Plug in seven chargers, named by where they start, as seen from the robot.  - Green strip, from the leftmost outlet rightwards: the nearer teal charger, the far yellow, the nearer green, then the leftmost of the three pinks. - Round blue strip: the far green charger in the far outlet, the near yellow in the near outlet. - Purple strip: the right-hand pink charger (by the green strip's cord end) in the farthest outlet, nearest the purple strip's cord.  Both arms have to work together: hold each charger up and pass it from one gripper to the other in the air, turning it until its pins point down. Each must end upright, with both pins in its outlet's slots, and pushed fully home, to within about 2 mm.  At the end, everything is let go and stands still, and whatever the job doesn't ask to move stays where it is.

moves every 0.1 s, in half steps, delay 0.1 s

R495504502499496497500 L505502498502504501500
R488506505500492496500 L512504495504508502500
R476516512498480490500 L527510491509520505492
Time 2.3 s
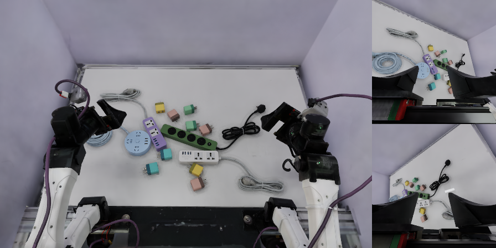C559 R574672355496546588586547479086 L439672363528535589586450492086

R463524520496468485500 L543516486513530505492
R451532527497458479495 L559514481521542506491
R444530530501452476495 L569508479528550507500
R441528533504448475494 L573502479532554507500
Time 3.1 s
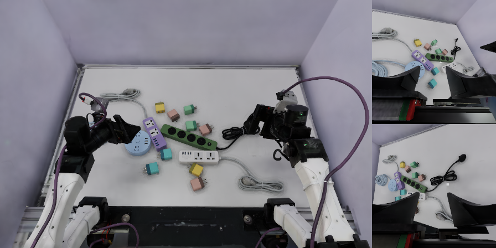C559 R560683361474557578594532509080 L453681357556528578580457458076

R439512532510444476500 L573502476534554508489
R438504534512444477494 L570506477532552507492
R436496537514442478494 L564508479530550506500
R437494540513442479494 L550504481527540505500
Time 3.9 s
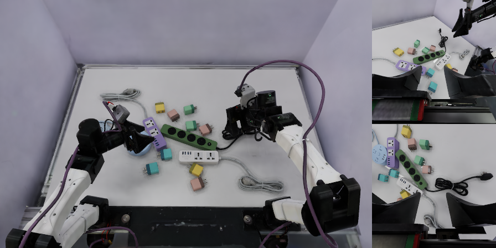C559 R544696369453570554583513554073 L468684353580518557560472425066

R436508528507442481500 L508498493507508499500
R436512524505442480500 L508498493505508498500
R438516520502442479500 L508498493504508500500
R439518519501442480500 L507500495504506500500
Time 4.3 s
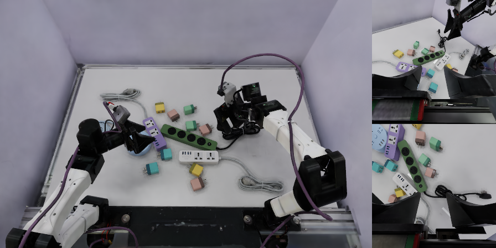C559 R535700374448575542567506574073 L468683352581517556558474423066

R440520517499442479500 L504500497
R442522513499442479491
R443522511497442479492
R444522510496442480494
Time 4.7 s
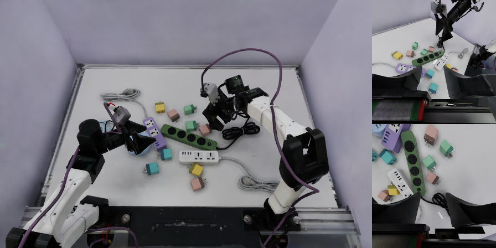C559 R526705379448581527547500588067 L469683352583516554556476421066

R445524511495444479500
R446526509495444479500
R448526505493444479500
R454526502493444479500
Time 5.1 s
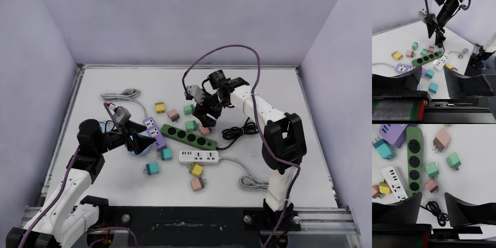C559 R517710384451586513523498597064 L469683352583516554556476421066

R462524499493450479500
R476518495494458481500
R485518490493466483500
R491516487494474486500
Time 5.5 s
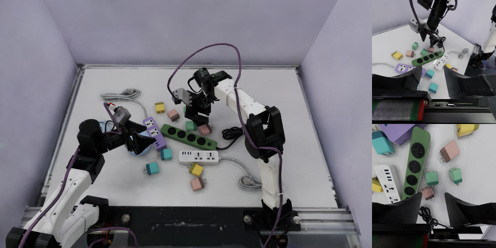C559 R509715387457590502501498600064 L469683352583516554556476421066

R495514488495478488500
R495512488495482488500
R494508490496484491500
R496508491496486494500
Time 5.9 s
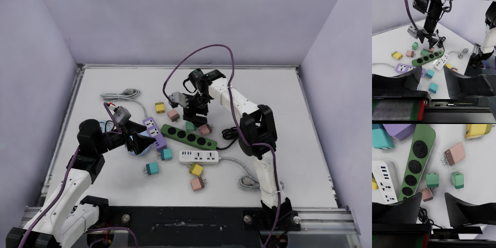C559 R508718387461592497492500600064 L469683352583516554556476421066

R496512489496488496500
R498510490496490496500
R498506490497492496500
R498502490497494496500
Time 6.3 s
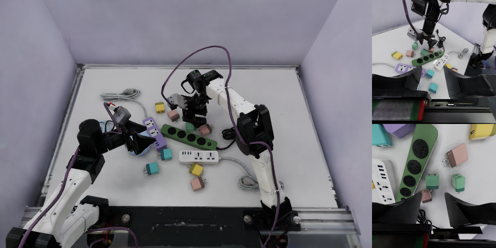C559 R507720388463593495488501599064 L469683352583516554556476421066

R498496490498494499500
R498496490
R498496490
R498496490
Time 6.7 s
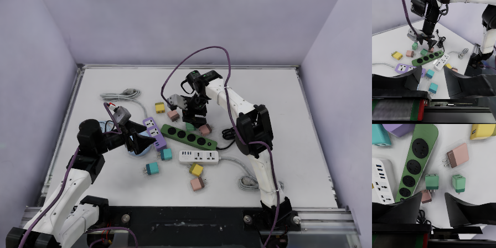C559 R507721388464593495487501599064 L469683352583516554556476421066

R498496490
R498496490
R498496495
R496494498
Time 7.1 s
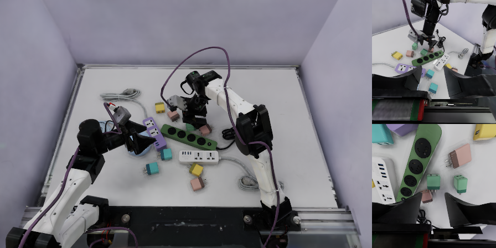C559 R507721386465593493486502599064 L469683352583516554556476421066

R497494501
R497496501
hold
hold
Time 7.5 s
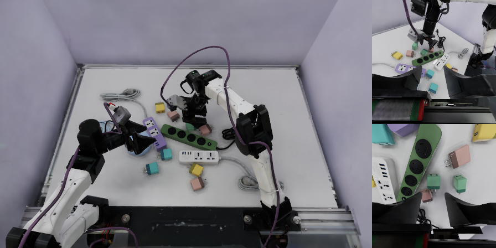C559 R507720387464593493485501599064 L469683352583516554556476421066

hold
R496508498
R496514500
R493528501
R493540501
R494548499
R496540500
R495536502
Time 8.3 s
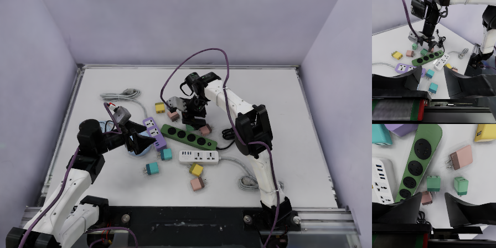C559 R507723386464593493485501599064 L469683352583516554556475421066

R496532503
R498534499
R498536499
R498532499
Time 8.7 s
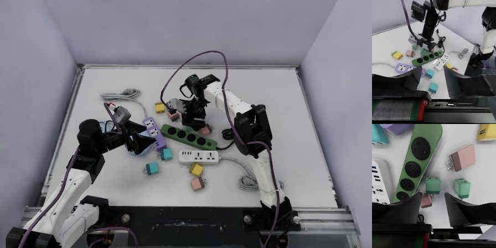C559 R506726387464593493485501599064 L469683352583516554556475421066

R498530499
R499530497
R499526497
R499522497
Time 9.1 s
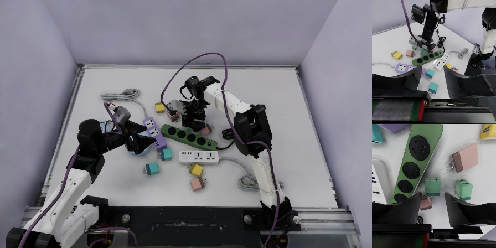C559 R506728387464593494485501599064 L469683352583516554556475421066

R499520497
R499520497
R500520496
R500520496
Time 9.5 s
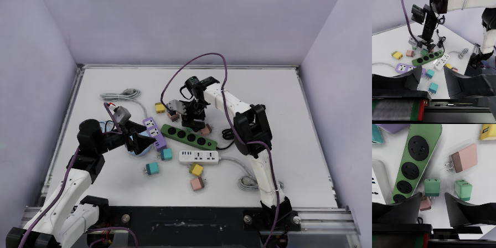C559 R506728387464593494485500599064 L469683352583516554556475421066

R501518494
R499510497
hold
hold
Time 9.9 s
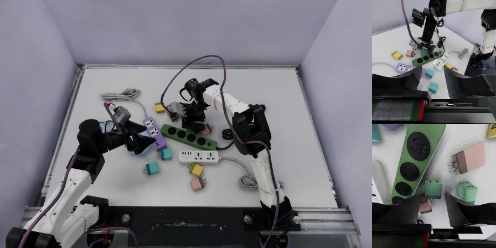C559 R506731386464593493485502599064 L469683352583516554556475421066

R499496502
R499496502
hold
R499496502
R499496502
hold
R499496502
hold
R499496502502500501460
R501496503502500501460
R499496502502500501460
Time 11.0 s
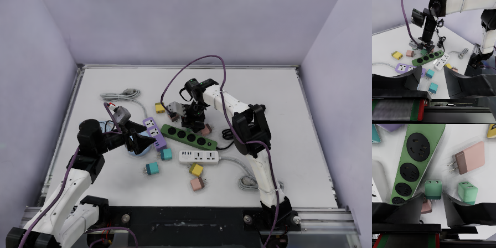C559 R506731386464593493485502599047 L469683352583516554556475421066

R499496502502500501460
R501496503502500501460
R501496503502500501460
R502486501 L505502498500504500500
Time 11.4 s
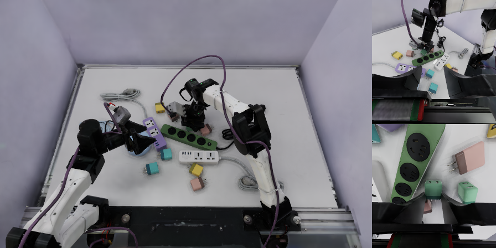C559 R506731386464593493485502599041 L469683352583516554556475421066

R502476501 L511504496502506501500
R500448500 L526510493505516503500
R500418500 L539512489512524504500
R497396487499498506490 L555516485518532505500
R497394470494496508490 L563516482522536505500
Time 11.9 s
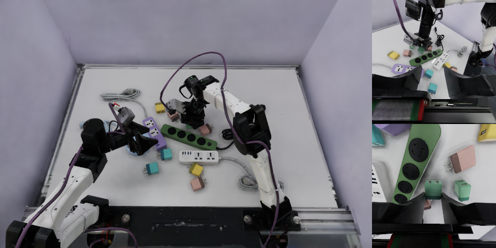C559 R505725388463593495485500599041 L472686351585518549552475419066

R505428460490496506490 L547504486523530503500
R498430441487494513490 L544498493522524500500
R488428427486490522490 L541498498523520498500
R488434431488490523490 L537498498519518498500
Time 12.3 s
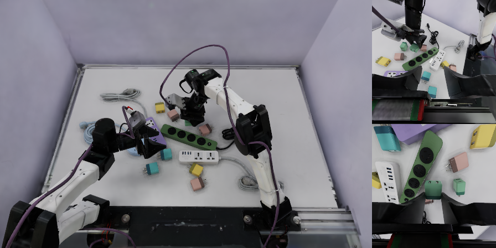C559 R504717384460591490484504599041 L479690349590518539542480412066

R480436420486488529490 L532500498514514498500
R475444416484486532490 L523492503515508496500
R477456421486486529490 L521490504513506496500
R471452420486484533490 L514490503513504497500
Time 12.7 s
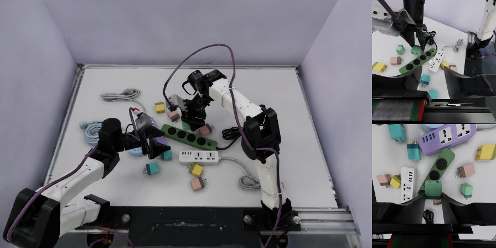C559 R503710374450585482481510598041 L484692349592517534537483409066

R466448425488484537490 L507490504510502498500
R470450427488484537490 L503488504510500498500
R473452433490486533490 L504490502508500497500
R476456445494488530490 L504490502508500497500
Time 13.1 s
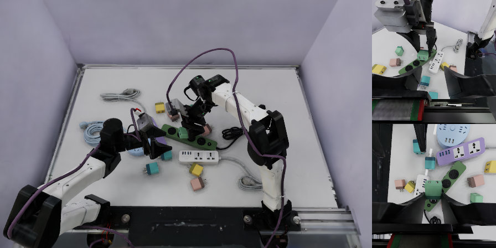C559 R500707364442577473475515596041 L485692349593517533536484408066

R479462453495488527490 L504492502507502499500
R482466460495490522490 L502492501
R484470465496490521490 L499494502
R487472469498492517490 L500496500
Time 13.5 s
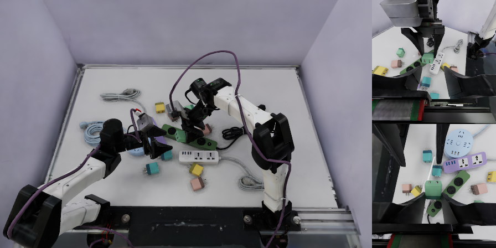C559 R497703357435569468471516594041 L485692350593515534536486408066

R490474470498492517490 L500496500
R492472471499492515490 L500496500
R492472471499492515490 L500496500
R493474474499492515490 L500496500
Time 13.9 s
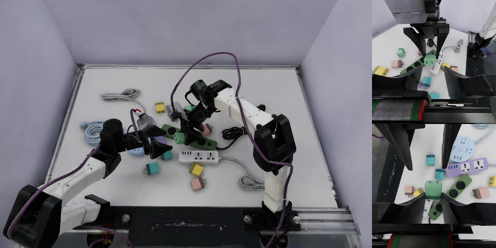C559 R496702355433565465468517593041 L485692350593515534536487408066

R494478477500494513490 L500496500
R496480482501494512490 L503496499
R496480485502496510490 L503496499
R497480487503496508490 L503496499
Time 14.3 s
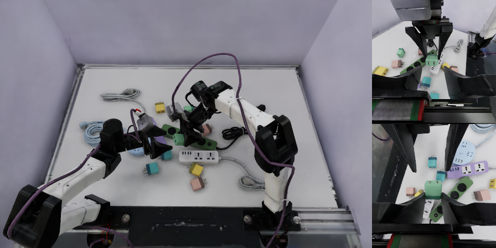C559 R495701353431563464467517593041 L485692350593515534536487408066

R497482487503496508490 L500496500
R499482488501496507490
R499484488502496505490
R499490493
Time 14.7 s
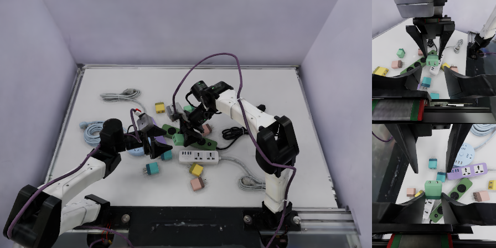C559 R495700352430562464466516593041 L485691350593515533535487407066

R500496496
R502502496
R503504499
R503506499
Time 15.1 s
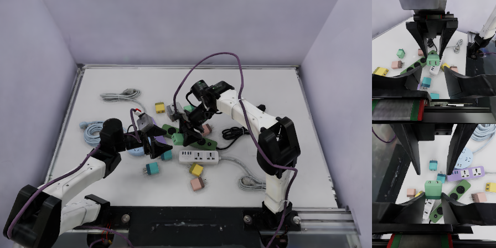C559 R494698352429561464465514593041 L485691350593515533535487407066

R503504499
R503504499
R503504499
R502504501
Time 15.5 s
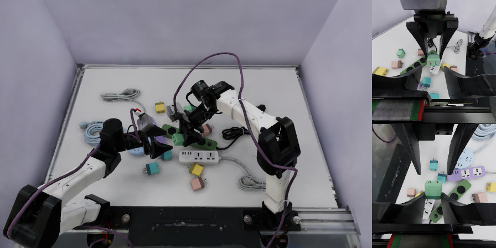C559 R495698352430561464465514592041 L485691349593515533535487407066

R502504501
hold
L506502501
L513504502
L523510507
L530516511
L529516517
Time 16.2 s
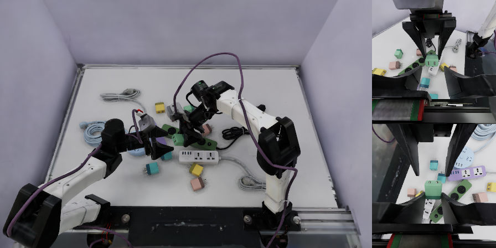C559 R495698351430561464465514592041 L487692348594516531533486407066

L520508519504494497500
L517502520504492496500
L515500519504492496500
L518504518502494496500
